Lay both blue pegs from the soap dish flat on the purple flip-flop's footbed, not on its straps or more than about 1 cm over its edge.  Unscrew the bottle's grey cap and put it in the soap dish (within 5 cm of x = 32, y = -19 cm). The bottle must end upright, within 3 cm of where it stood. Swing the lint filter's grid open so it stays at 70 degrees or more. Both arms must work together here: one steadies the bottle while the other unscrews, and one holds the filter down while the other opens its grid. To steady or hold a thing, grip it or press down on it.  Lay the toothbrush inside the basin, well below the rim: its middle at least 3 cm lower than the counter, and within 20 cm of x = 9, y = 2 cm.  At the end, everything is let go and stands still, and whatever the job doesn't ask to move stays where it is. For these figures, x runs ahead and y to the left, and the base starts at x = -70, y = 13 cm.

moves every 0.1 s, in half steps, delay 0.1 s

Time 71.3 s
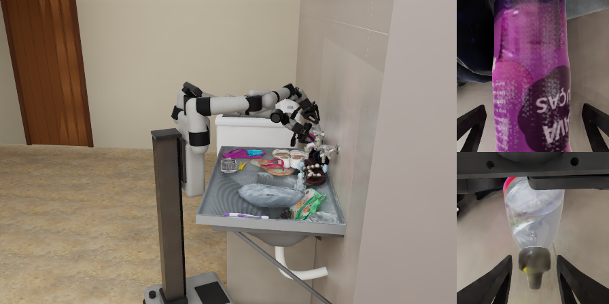C520 R619644762560579488539485591041e527603700 L620669766585546475535485592089e498627795

hold
hold
R497500503500502500473 L498500499500500500461
R492502503498502499473 L499500497500500500461
R492500503498502499485 L500498496500500500475
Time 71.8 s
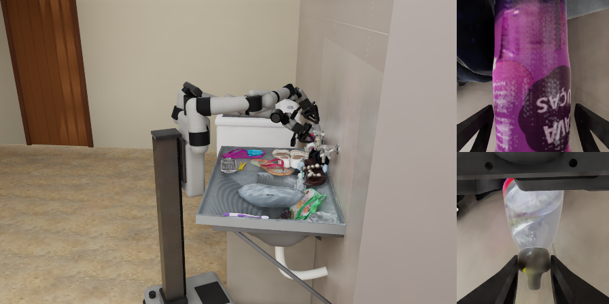C520 R619644762560579488539484591028e527603700 L620669766585546475535485592069e498627795

R496498500500502500489 L499498497500500500487
R498498499499502502489 L500496500500500500487
R498498499499502502489 L499496497500500500487
R498498499498492499490 L501496498
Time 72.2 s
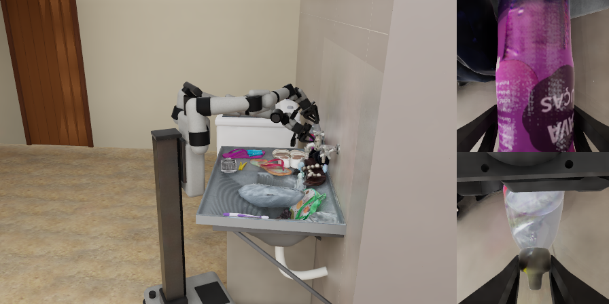C520 R619644763560579487540485590026e528603700 L620669766585546475535485592063e498627795

R503498497499482497490 L500496496
R504496500500472496490
R503496499500468496490
R501496498498464495490 L502496496e501486492
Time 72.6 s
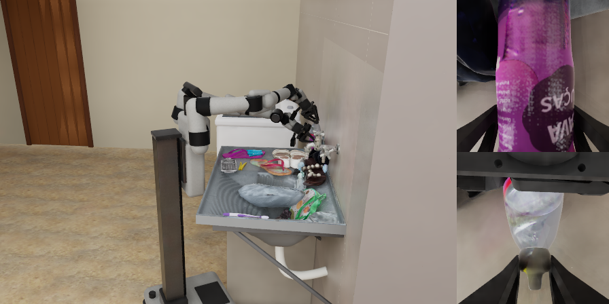C520 R619644763563578497523484596026e528602696 L620669766585546475535485593063e498627795

R501496498499464493490 L502498496e502486490
R501496498500464494490 L503494497
R501498498500464496490
R499498497498464495490e507508473
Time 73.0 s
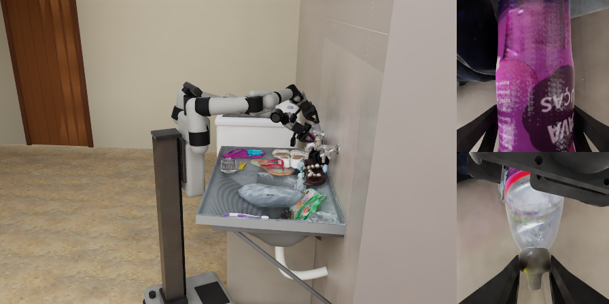C520 R619644763565575514496485599026e528602690 L620669766585546475535485592063e498626794

R499502497498464495490e509512473
R498504499500464496490
R498504499499464497490
R498504499499464497490 L501496503
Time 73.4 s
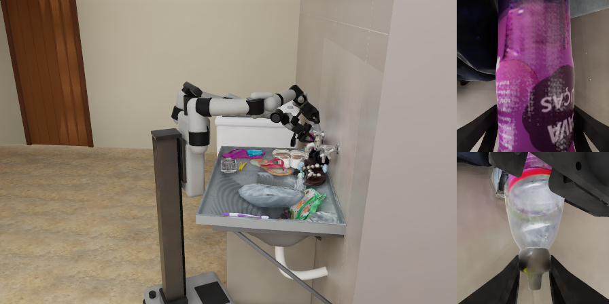C520 R619644764562572529469488594026e529604687 L620669765585546475535485592063e498626794

R495502502500464496490
R498502499500468496490
R498504499499470497490
R496504500500482500490
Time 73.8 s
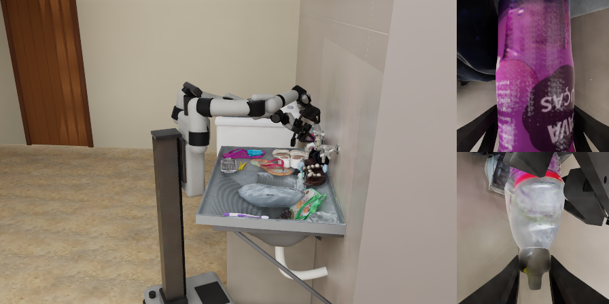C520 R618644764556570543447491584026e530605686 L620669765585546475535485592063e498626794

R497504503e506510496
hold
R499504497
hold
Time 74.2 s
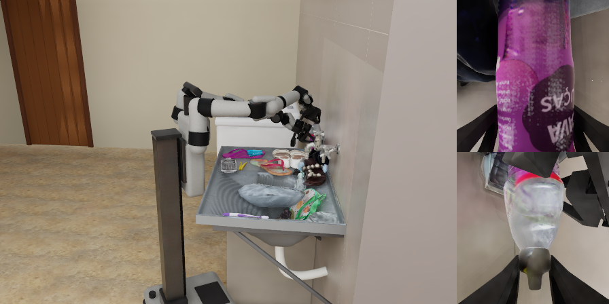C520 R618644764555570545445490583026e531606686 L620669765585546475535485592063e498626794

hold
R499498502500500500517
R498500499500500500517
R499500497499500502512
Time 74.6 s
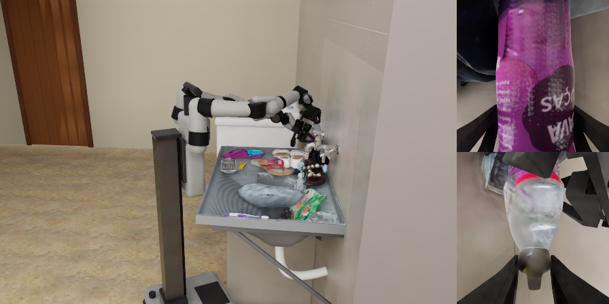C520 R618644765555570546444490582040e531606686 L620669765585546475535485592063e498626794

R503498497
hold
R501496503
R499496502
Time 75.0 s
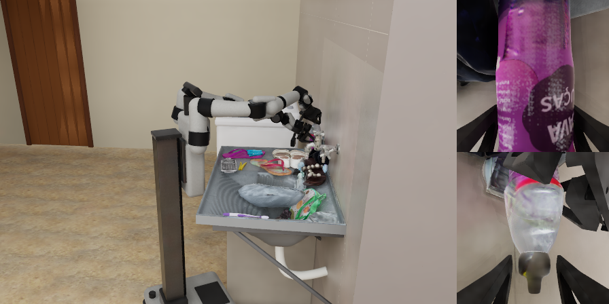C520 R618645764554571545445490583041e531606686 L620669765585546475535485592063e498626794

hold
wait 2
R500498500500508500500
R501498498499516502500
R500496500501526503500
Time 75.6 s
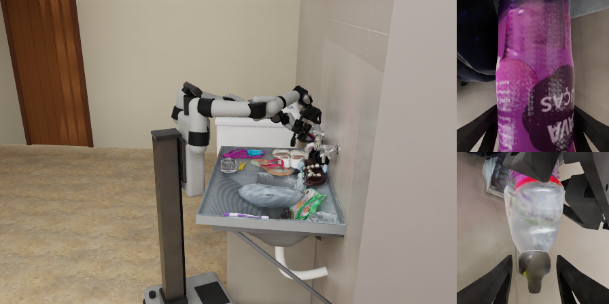C520 R618645764555571543448489585041e531606686 L620669765585546475535485592063e498626794

R501498498500534504500
R498490499502534505500
R500488500501536503500
R497494501500536504500
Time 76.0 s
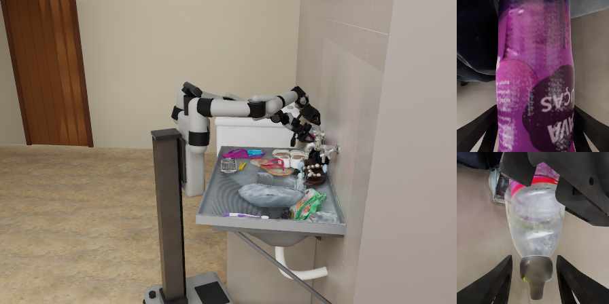C520 R619645763562573527474486596041e530606686 L620669765585546475535485592063e498626794

R498496499500536504500e504504502
R495494502500534504500e505506504
R493496506504534506500
R496504500501536507500
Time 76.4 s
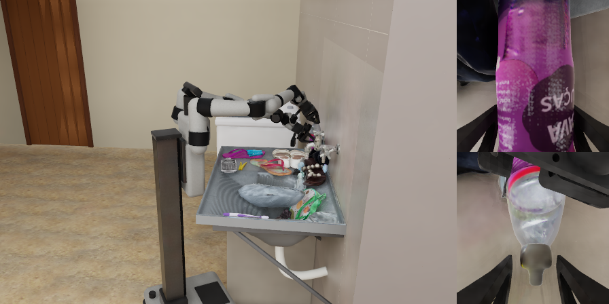C520 R619643762565575511501485599041e530606688 L620669765585546475535485592063e498626794

R495504502501536507500
R493504506501534507500
R497502503501536507500
R497500501500534504500
